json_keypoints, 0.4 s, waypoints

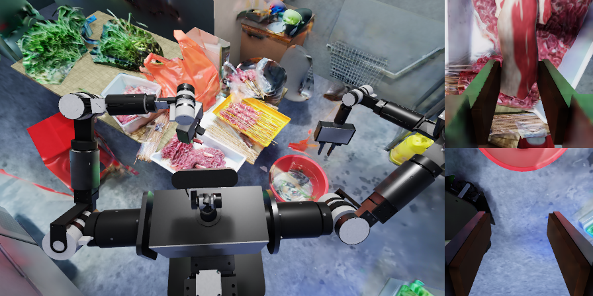R 336 -531 92, -26 5 -97, -17 -98 0, 36. L 358 67 225, 6 3 -100, -92 38 -5, 22. Camera -184 -32 1048, 51 -2 -86, -5 -100 0
{"right": {"points": [366.8, -536.7, 208.0, 341.0, -503.5, 92.2, 331.3, -558.4, 92.1]}, "left": {"points": [350.6, 62.7, 344.3, 338.8, 74.8, 223.6, 377.9, 58.5, 225.6]}}

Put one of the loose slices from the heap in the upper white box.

{"right": {"points": [366.7, -536.8, 208.1, 341.0, -503.4, 92.3, 331.2, -558.7, 92.2]}, "left": {"points": [363.4, 68.4, 351.9, 353.2, 76.8, 231.0, 389.7, 63.8, 233.3]}}
